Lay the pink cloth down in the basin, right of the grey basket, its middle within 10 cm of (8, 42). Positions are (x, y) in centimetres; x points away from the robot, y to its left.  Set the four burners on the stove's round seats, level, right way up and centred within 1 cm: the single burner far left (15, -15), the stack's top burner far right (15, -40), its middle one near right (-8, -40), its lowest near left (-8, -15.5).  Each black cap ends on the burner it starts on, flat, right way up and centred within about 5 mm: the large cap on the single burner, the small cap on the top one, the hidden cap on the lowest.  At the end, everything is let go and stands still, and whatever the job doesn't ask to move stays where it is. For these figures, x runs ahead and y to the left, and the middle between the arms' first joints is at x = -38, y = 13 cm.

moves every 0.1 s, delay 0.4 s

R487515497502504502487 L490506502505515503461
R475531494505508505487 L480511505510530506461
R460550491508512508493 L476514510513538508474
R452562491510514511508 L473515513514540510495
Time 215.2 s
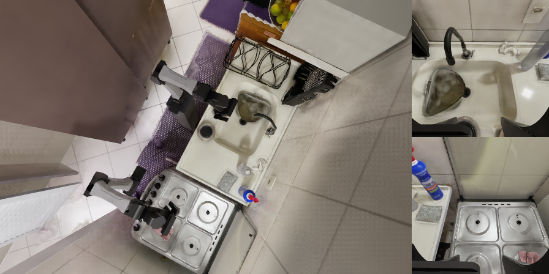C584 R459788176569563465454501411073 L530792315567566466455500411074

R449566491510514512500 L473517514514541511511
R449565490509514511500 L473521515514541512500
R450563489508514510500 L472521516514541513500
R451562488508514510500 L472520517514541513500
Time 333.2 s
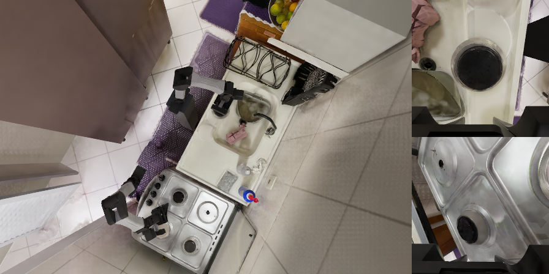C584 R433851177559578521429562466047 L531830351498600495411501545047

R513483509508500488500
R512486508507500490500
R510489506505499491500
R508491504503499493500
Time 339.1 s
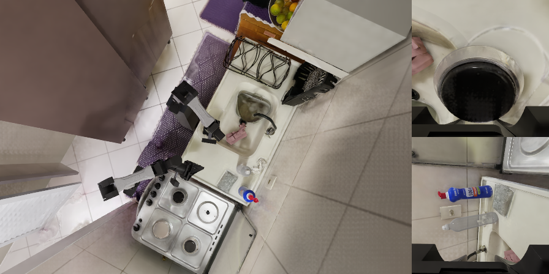C584 R493800240584542466461591516047 L509846314504599513401502511047

L492500476497477502500
L494501478497480502500
L495500480497482502500
L495500482497486502500
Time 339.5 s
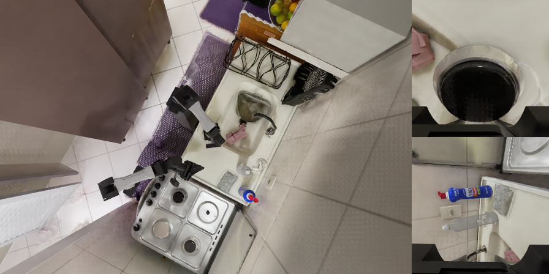C584 R493800240584542466461591516047 L505846308500599513401502484047

L495499484497489502500
L495495486494492502500
L495492487492493502500
L496484488485490501507
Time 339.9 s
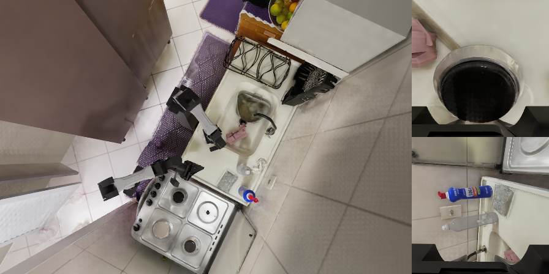C584 R493800240584542466461591516047 L504846304498599513405502468047

L497476487478487501507
L498466489472483500505
L500461492468481500500
L499464494467482504500
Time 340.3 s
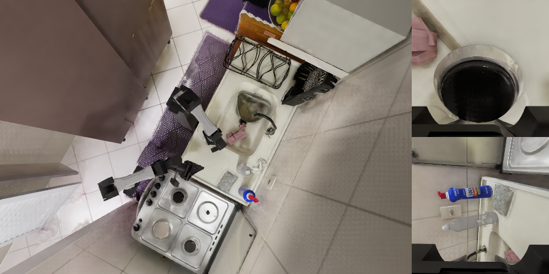C584 R493800240584542466461591516047 L503846302497599511408501460047

L497468494467484508500
L499475492469486514500
L500479491470489519500
L504484490471491524500
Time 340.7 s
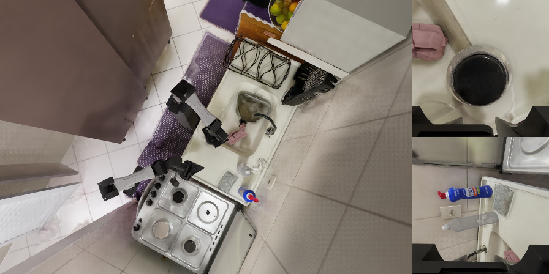C584 R493800240584542466461591516047 L503839300497599489415492448055

L507486490471493528500
L510488489471494530500
L511486489471495529500
L511484490471495528500
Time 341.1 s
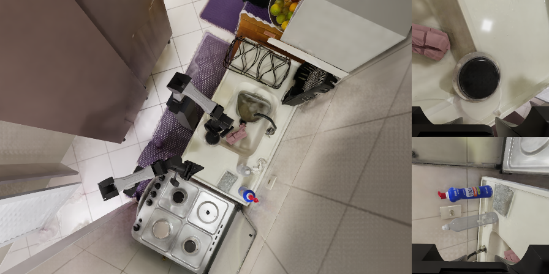C584 R493800240584542466461591516047 L504831302491590458430464438054

L512483492473494528500
L513486493476494525500
L513488495479494522500
L510489495484495515500
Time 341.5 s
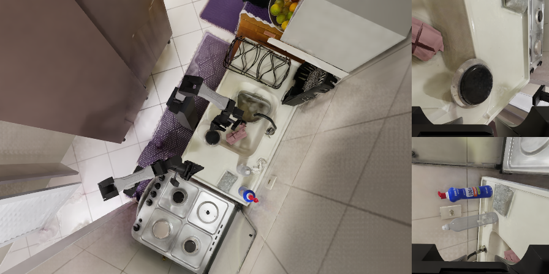C584 R493800240584542466461591516047 L510831301473572436453432444054

L508490496488496510500
L505489496492497505500
L505489497494498503500
L504491498495498501500
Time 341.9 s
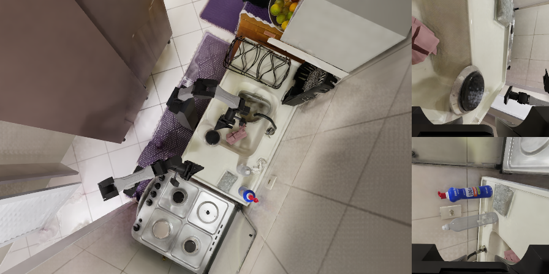C584 R493800240584542466461591516047 L515832301462550422476413456054

L505493498496498501500
L504495499497498501500
L504495499497498501500
L504496500
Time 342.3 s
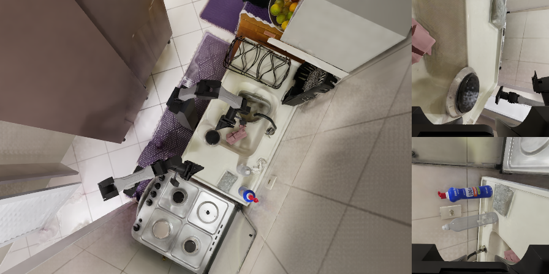C584 R493800240584542466461591516047 L515831300460543419482410461054

L503497499
L502499499
L500500499
hold
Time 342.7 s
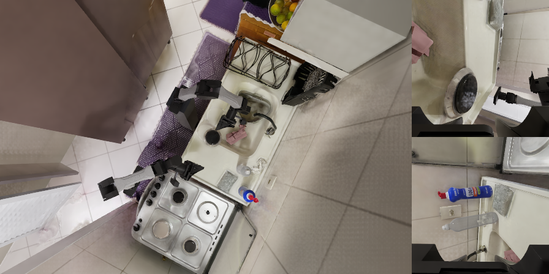C584 R493800240584542466461591516047 L516830300461541417483409463054

hold
L504510500499500499500
L509519500498500498500
L511528501497500499500
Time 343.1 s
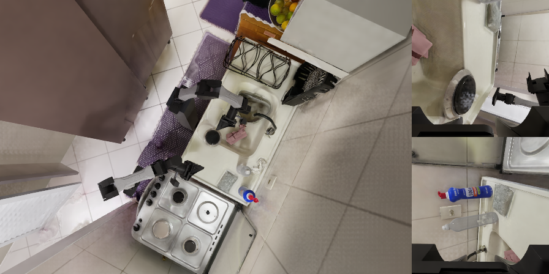C584 R493800240584542466461591516047 L516829300462540416484408464054

L513531502497499498500
L512529501498499497500
L511526500498498497500
L509520497498499496500
L507517496499499497500
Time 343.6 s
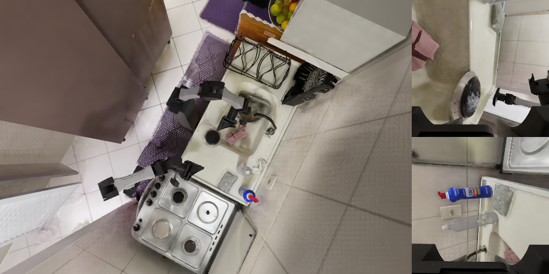C584 R493800240584542466461591516047 L517834300461538416486407465054

L504512493499499497500
L501509490
L497506488
L492504485
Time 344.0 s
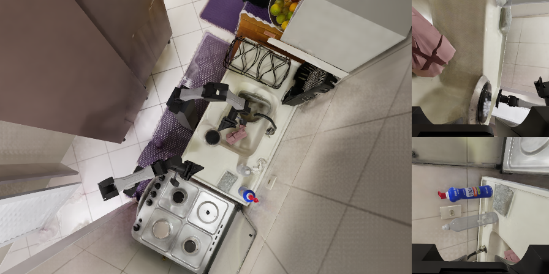C584 R493800240584542466461591516047 L519843300462536415487407466054

L490501484
L492498484
L495494486
L496491488499500497500
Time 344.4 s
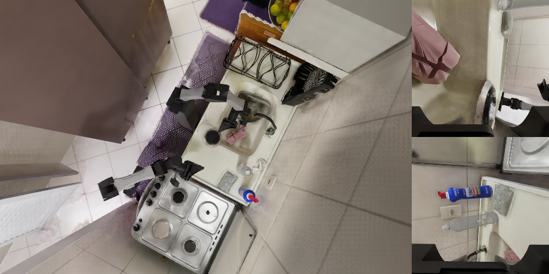C584 R493800240584542466462591516047 L520846298463536414486407467054

L498490491499500496500
L497491493499500497500
L498492495
L498492496
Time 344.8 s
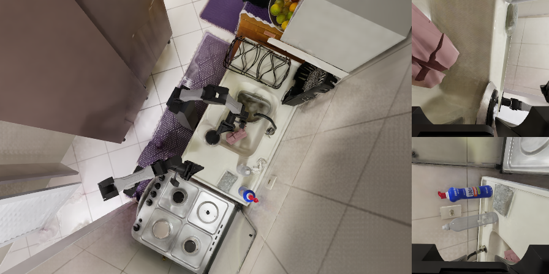C584 R493800240584542466462591516047 L517848294462536415488407466054

L499492497
L498492497
L498492497
L498492497
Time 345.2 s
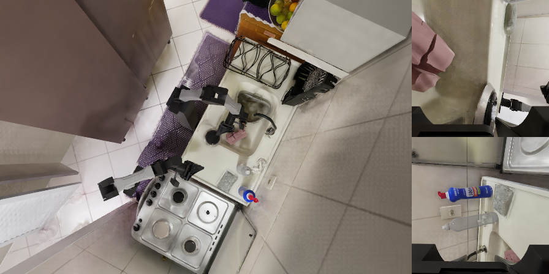C584 R493800240584542466462591516047 L516847293462536415487407466054

L499493497500501498495
L500495499500500498495
L500499500500500499490
L500500501500500500490
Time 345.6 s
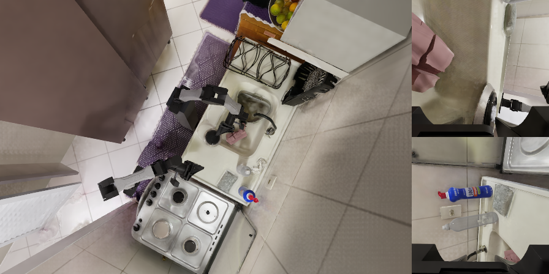C584 R493800240584542466462591516047 L516847292463536415487407466054

L500501501500500500495
L500501501501500501490
L500501501501500501490
L500501501501500501490
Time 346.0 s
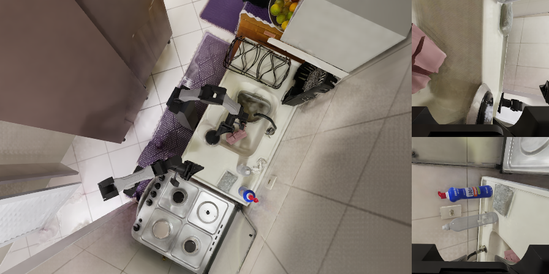C584 R493800240584542466462591516047 L516845292463536415485407467040

L501506503503501498490
L501507503503501498495
L501507503503501498490
L501508503503501497490
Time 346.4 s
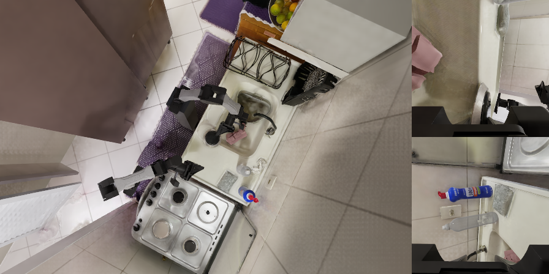C584 R493800240584542466462591516047 L516844291463534413487406469028

L501508503503501497495
L501507503503501497495
L499500503502501499495
L498493503500502501505
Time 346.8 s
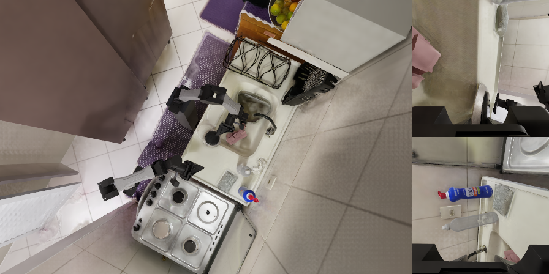C584 R493800240584542466462591516047 L516843291463533413488405470026

L498487502499502501500
L497482501498501502500
L497479500497500503500
L497474499496500503500
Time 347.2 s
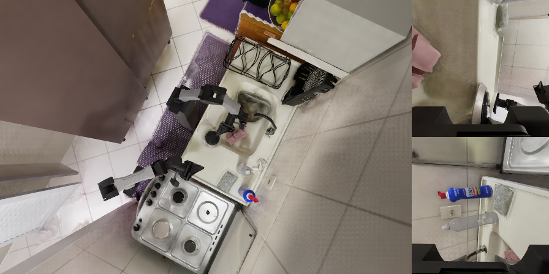C584 R493800240584542466462591516047 L516843291463533413488405469026

L499471498495499502500
L500470497495499502500
L501472496494498502505
L502474495494498502500
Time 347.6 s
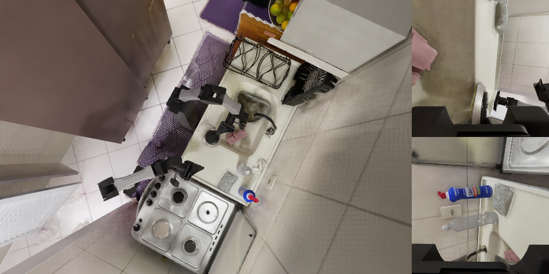C584 R493800240584542466462591516047 L515841292461534415487406468025

L501477495494497502500
L501479495493497503505
L501480494493497503500
L501481494493497504500
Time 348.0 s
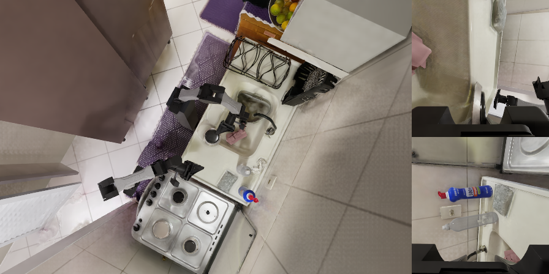C584 R493800240584542466462591516047 L515838292460536416485407467022

L501481494493497504500
L501482494493497503500
L502484495494497503505
L502485495494497503500
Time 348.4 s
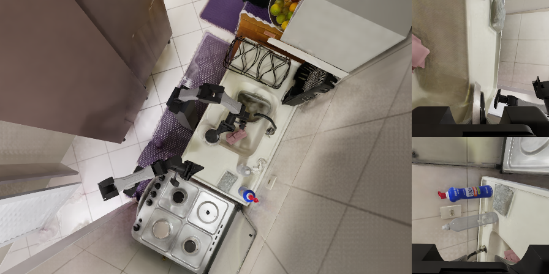C584 R493800240584542466462591516047 L515837293460536416484407467021

L501486495494497503500
L501488495495497503500
L501491496496498502500
L501495498498499502500
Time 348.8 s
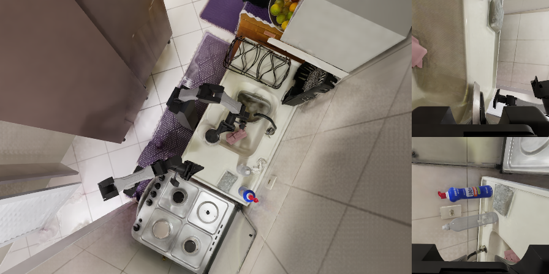C584 R493800240584542466462591516047 L515836292460536415484407468020

hold
hold
L500503500
L500503501
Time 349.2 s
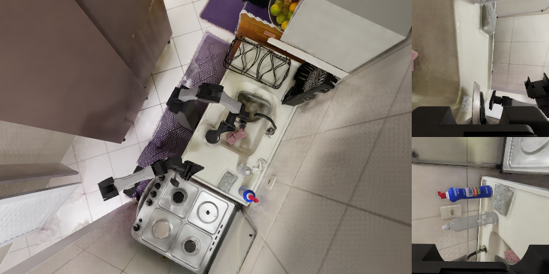C584 R493800240584542466462591516047 L515833291461532413486405472020

L500503501
L500503501
L500503500
L500503500
L499503501
L499503501
L506497494499495500490
L513491487497490499490
L511483485495487499490
L509472484493487498490
L508466484492488496490
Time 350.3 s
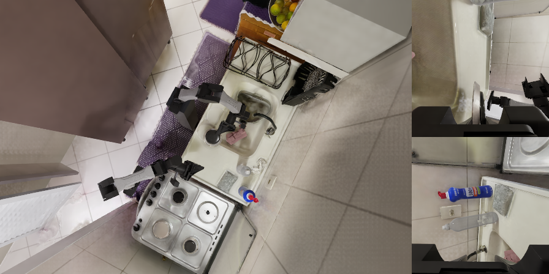C584 R493800240584542466462591516047 L516832291462530413487405473020

L508467484492489496490
L505472484493490497490
L503475484493491497490
L503479484494491496490
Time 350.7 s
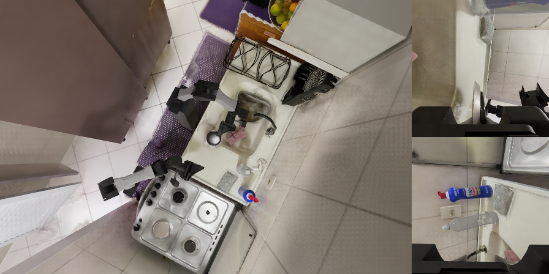C584 R493800240584542466462591516047 L517831289470530409493405471019

L505481483494491495490
L507484482495489494490
L509486481496486493490
L511486479496482493490
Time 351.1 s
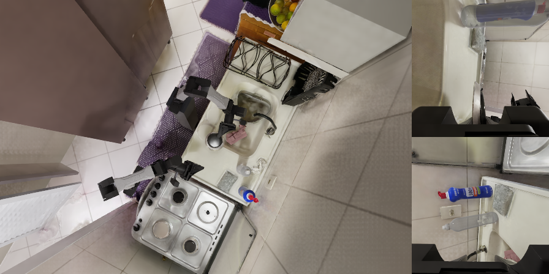C584 R493800240584542466462591516047 L517823286483526405496403475019

L513485477495479492490
L515483473494475492490
L516481472493472492490
L515480470492469492490
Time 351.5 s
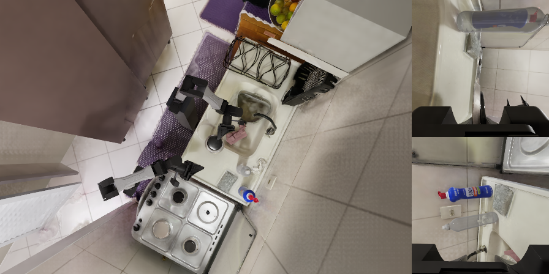C584 R493800240584542466462591516047 L517822282491523403499403477019

L515477469491466492490
L514476470490465492490
L514474471489464492490
L515473474489464492490
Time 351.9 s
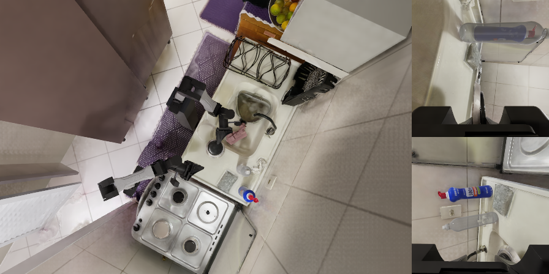C584 R493800240584542466462591516047 L517823274510523403504403477019

L515472477489464492490
L514472480489464493490
L513474482488465494490
L509477483489467495490
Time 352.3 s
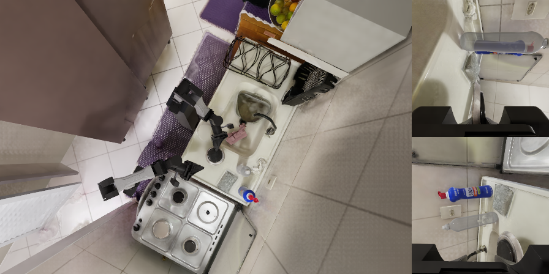C584 R493800240584542466462591516047 L514824264534522409508403479019

L505480482489469495490
L504480481489473496490
L503475480488476495490
L506471486487481495490
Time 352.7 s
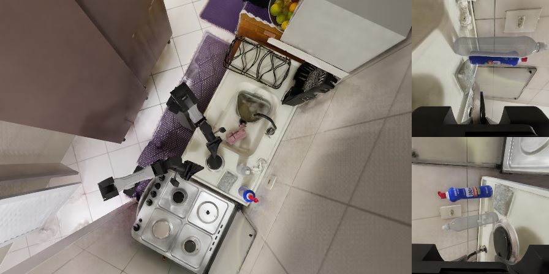C584 R493800240584542466462591516047 L512822255553519417509402483019

L506471491488485495490
L508474498489488496490
L509477501490491496490
L508478501491493497490
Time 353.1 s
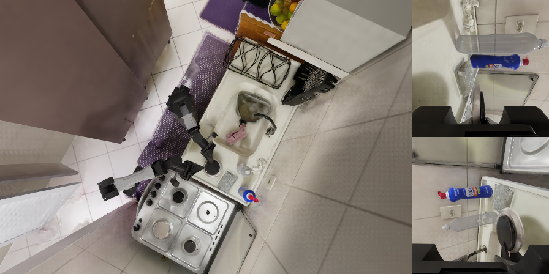C584 R493800240584542466462591516047 L507824245568518429511402486019

L506479500491494497490
L505478500491495497490
L505479500491495497490
L503480500492497497490
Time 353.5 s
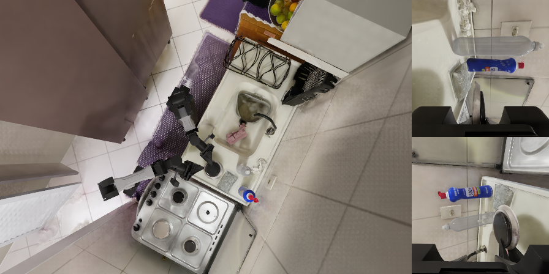C584 R493800240584542466462591516047 L507822244574515434510401488019

L502482499493498497490
L501487499494499498490
L500492499496500499490
L500497499
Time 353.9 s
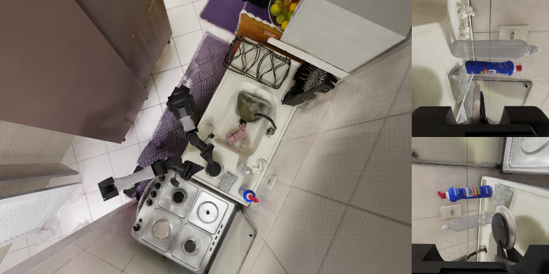C584 R493800240584542466462591516047 L508821244576513436510401491019

hold
L499503500
L499504500
L499503500
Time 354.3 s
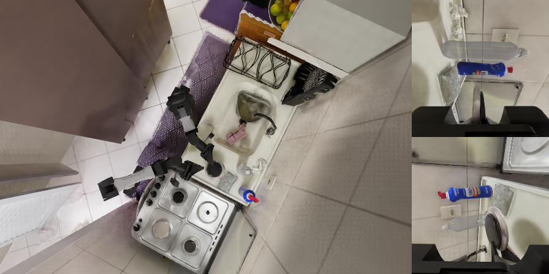C584 R493800240584542466462591516047 L509817244577508437508400497019

L499503500
L499503500
L500503500
L500503501
L500502501
L500502501
L500502501
R505494502500500492496 L500502501
R510488503499500483500 L500502501
R509492503498500480500 L500502501
R508495502496500480500 L500502501
R508499501496501481500 L500502500
R508504500495501482500
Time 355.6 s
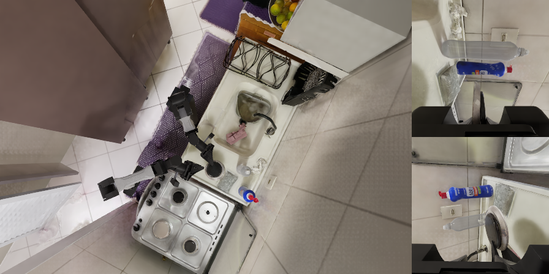C584 R493800240586539466464592516043 L509816243577507436507400498019

R506507500495501484500
R505508500495501485500
R505510500496500487500
R506514500496500489500
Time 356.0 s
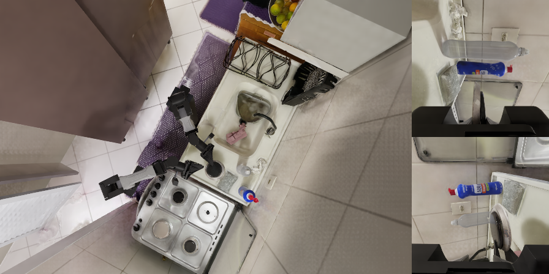C584 R494802241591524467479597512041 L509817243577507436508400498019

R508516498497500493500
R510517497497500495500
R513512496498500497500
R515510494
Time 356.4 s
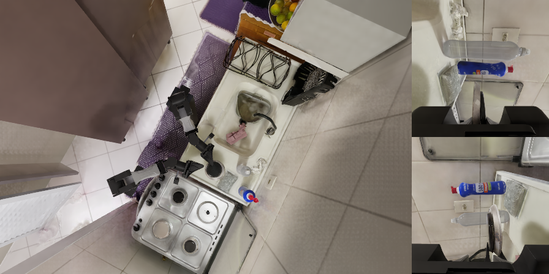C584 R494809241594513467488599507041 L509817243577508436508400497019

R518506492
R521501493
R521497494500501498500
R519497496
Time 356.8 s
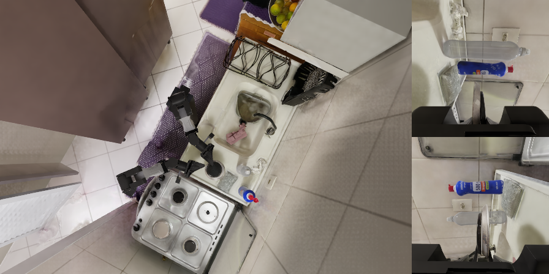C584 R496815241594510468491600504041 L509817243577508436508400497019

R515500497
R512503497
R510504497
R508505498
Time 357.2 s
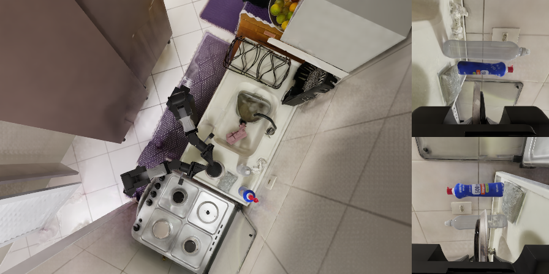C584 R500816239594509467492600504041 L509817243577508436508400497019

R507505498
R507506498
R507505498
R506504498
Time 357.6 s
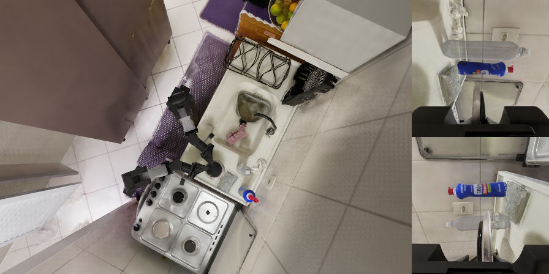C584 R502815238594508467493600505041 L509817243577508436508400497019

R503502499499501501460
R501502500499501501460
R500502500499500501471
R500500501500500500482
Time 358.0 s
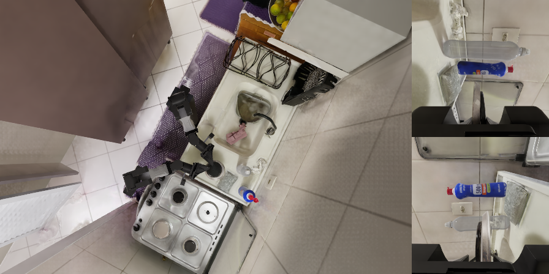C584 R503816238594508467493600504041 L509817243577508436508400497019

R500500501500500500482
R500500500500500500482
hold
hold
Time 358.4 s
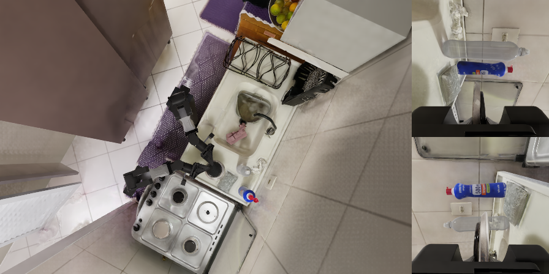C584 R504816238594508466492600503019 L509817243577508436508400498019

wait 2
L500500500501500500525
L500501500501500500525
L500501500501500500520
R500494501 L500501500
R501491500502500496490
R501491500502500496490
R500491501502500496490
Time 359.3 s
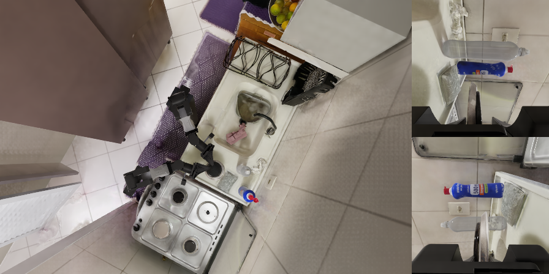C584 R504818238594510466490599502019 L509817243577508436508400498044

R500491500502500497490
R499493495502497498490 L497500509
R497495489501495499490 L494499517500501499500
R496497473501494500490 L493500530502502500500
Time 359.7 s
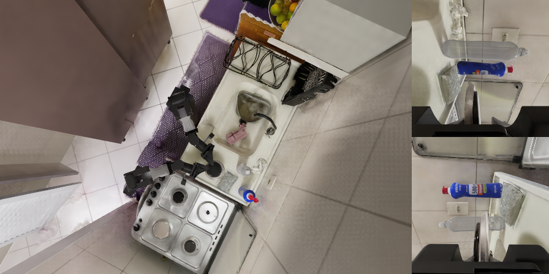C584 R504819238594511466489599502019 L509817243577508436508400498043

R495499460501495501490 L493501538503503501500
R496499447500495501490 L498499544504502502500
R498498441500495501490 L501500547505502503500
R496503439500495501490 L500506545508502505531
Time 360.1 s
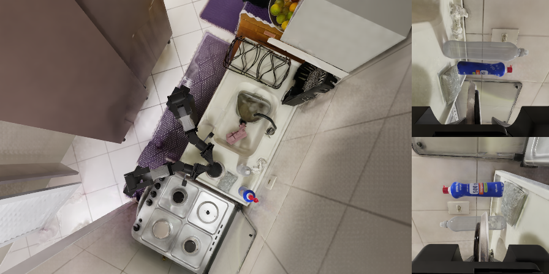C584 R504818236594511469490599502019 L508817246577508436508400497043

R495508440500494502490 L500513543511502507531
R491517442499494502490 L496516536513503509520
R489527444499493504490 L494520532515503511500
R486540445500493505490 L492522530516504513500
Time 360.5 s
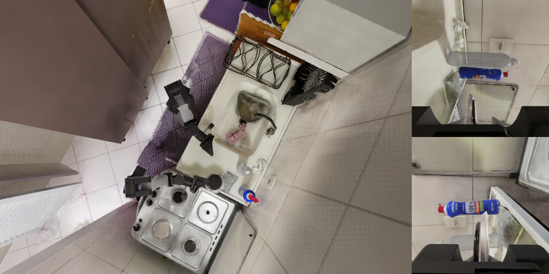C584 R504821215594514468487599504019 L509813260577509436509400496048

R484546446500494506490 L491525530518504514500
R485543450500495504490 L492521531517503514500
R486538452499496502490 L494515530516503514500
R490533463499496500490 L498505525512502511500
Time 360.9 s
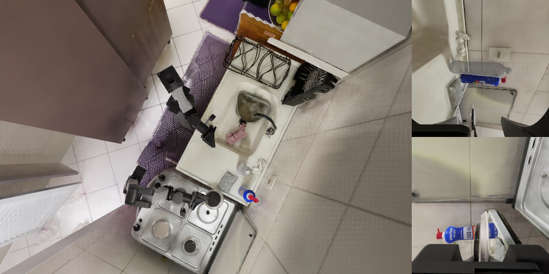C584 R503823193593515466486599505019 L510809270577514437513401493075

R491533471499497500490 L500498522510502509500
R495529486499497500490 L499501516508502507500
R497525496499496500490 L499504512506501506500
R500516504499496500490 L497508506505502504500
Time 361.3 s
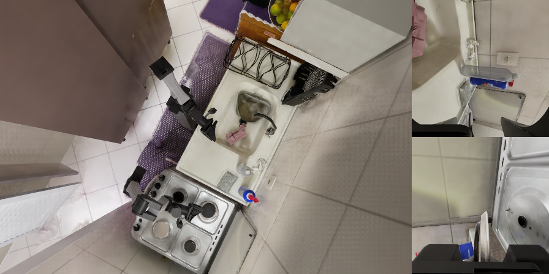C584 R495842170590524465477597509019 L510807281574528439522404483074

R501509504499497499490 L497509503504502503500
R501503503 L497506501503502502500
R501501502 L498503501
R501501502
